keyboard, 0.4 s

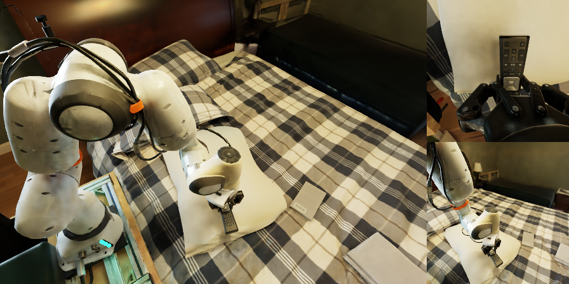R 47 841 386, 0 100 -1, 97 0 23, 51. Camera 997, 0 75 66, 100 0 0

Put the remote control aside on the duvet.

> d30 s35 q3 x40
